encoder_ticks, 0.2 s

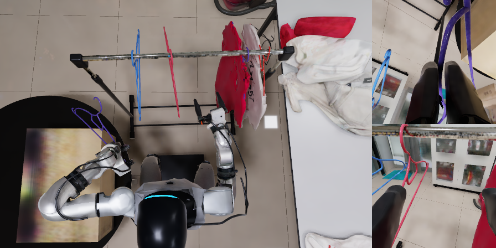R joints -3 -10 -4 -26 16 32 11, 352 -141 908, 95 29 -9, 29 -96 -2, 77. L joints -94 111 -113 -50 30 -5 -53, 194 202 854, 37 1 -93, -44 88 -17, 4. Camera 86 -25 1863, 18 -4 -98, -3 -100 3
2016,1931,2005,1756,2234,2411,2179,77,973,3311,766,1476,2394,1986,1447,4

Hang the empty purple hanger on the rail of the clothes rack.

2016,1931,2005,1756,2234,2411,2179,77,1001,3325,739,1536,2464,1887,1699,0
